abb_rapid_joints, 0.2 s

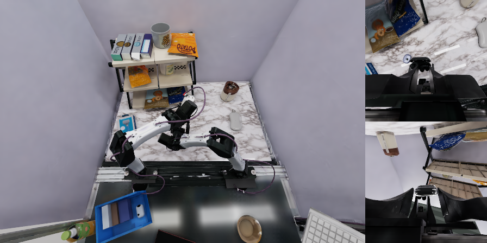R joints 71 123 82 -25 78 -113, 304 46 162, 95 -25 -20, 25 97 -1, 69. L joints -52 90 78 -35 -28 -23, 306 29 208, 74 -18 -64, -28 -96 -6, 27. Camera -166 47 964, 49 0 -87, -1 -100 0
T_ROB_R: MoveAbsJ [70.7,123.4,81.6,-25.5,78.1,-113.3], vmax, fine, tool0;
T_ROB_R: g_MoveTo 68.7;
T_ROB_L: MoveAbsJ [-52.0,90.1,78.0,-34.9,-27.7,-22.6], vmax, fine, tool0;
T_ROB_L: g_MoveTo 26.5;

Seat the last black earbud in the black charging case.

T_ROB_R: g_MoveTo 27.5;
T_ROB_L: MoveAbsJ [-51.7,90.6,77.7,-31.1,-27.8,-22.2], vmax, fine, tool0;
T_ROB_L: g_MoveTo 21.8;
